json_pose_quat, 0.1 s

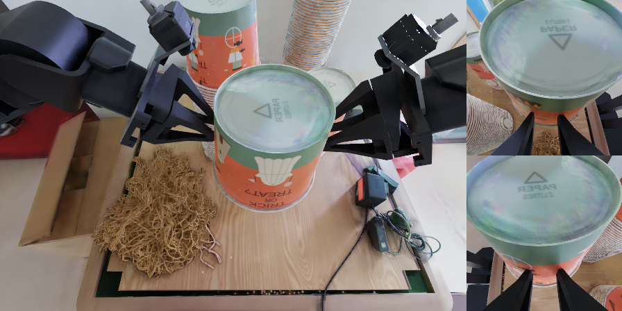R 381 -94 393, 9 78 -61, 100 -9 2, 25. L 396 57 395, -1 -79 -61, -100 3 -2, 25. Base. Camera 220 24 609, 52 0 -85, 0 -100 0
{"right": {"position": [0.381, -0.094, 0.393], "rotation": [0.288, -0.660, -0.609, -0.332], "gripper": 0.025}, "left": {"position": [0.396, 0.057, 0.395], "rotation": [0.311, 0.622, -0.646, 0.314], "gripper": 0.025}, "base": [0.000, 0.000, 0.000]}

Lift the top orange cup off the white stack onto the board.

{"right": {"position": [0.364, -0.095, 0.363], "rotation": [0.294, -0.667, -0.608, -0.315]}, "left": {"position": [0.382, 0.056, 0.368], "rotation": [0.317, 0.623, -0.650, 0.298]}}
